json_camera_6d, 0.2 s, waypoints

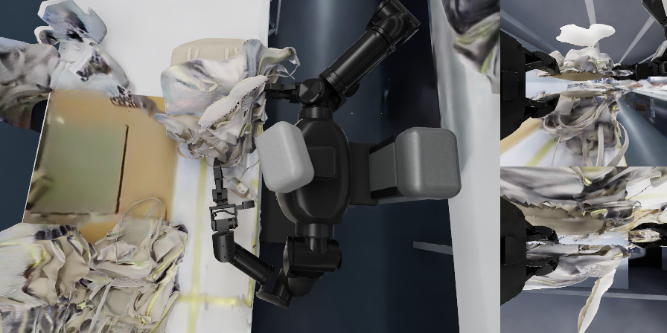R 46 -302 1053, -100 -6 0, 1 -19 -98, 29. L -133 -22 1059, -11 -98 19, -3 19 98, 50. Camera 1278, 0 -19 -98
{"right": {"position": [0.046, -0.302, 1.053], "rotation": [-0.059, 0.980, -0.191, 0.013, -0.190, -0.982], "gripper": 0.029}, "left": {"position": [-0.133, -0.022, 1.059], "rotation": [0.993, -0.106, 0.050, -0.029, 0.191, 0.981], "gripper": 0.050}}

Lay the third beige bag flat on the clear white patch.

{"right": {"position": [0.045, -0.302, 1.053], "rotation": [-0.059, 0.980, -0.191, 0.017, -0.190, -0.982], "gripper": 0.000}, "left": {"position": [-0.132, -0.014, 1.118], "rotation": [0.993, -0.108, 0.045, -0.023, 0.194, 0.981], "gripper": 0.050}}
